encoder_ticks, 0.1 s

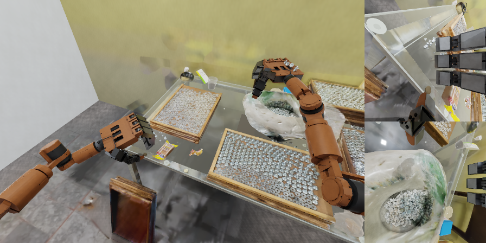R joints 152 -81 -78 -38 52 17 -60, 842 -398 172, -8 12 -99, -63 76 15, 114, tips -129 -30 147, -226 -161 108, -202 -193 106, -176 -221 96. L joints -120 -62 -60 60 27 62 124, 584 175 20, 13 -14 -98, 94 -30 17, 35, tips -134 62 126, -131 104 125, -107 130 126, -81 152 113. Torso joints 470. Base. Camera 85 2 649, 74 0 -67, -1 -100 0
3772,1122,1158,1616,2635,2244,1367,114,-129,-30,147,-226,-161,108,-202,-193,106,-176,-221,96,688,1342,1363,2728,2357,2759,3458,35,-134,62,126,-131,104,125,-107,130,126,-81,152,113,470,0,0,2048

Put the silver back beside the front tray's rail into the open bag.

3776,1122,1159,1623,2634,2241,1368,114,-129,-30,147,-225,-161,107,-202,-193,105,-175,-220,96,688,1342,1363,2728,2357,2759,3458,35,-134,62,126,-132,104,125,-107,130,126,-81,153,114,470,0,0,2048
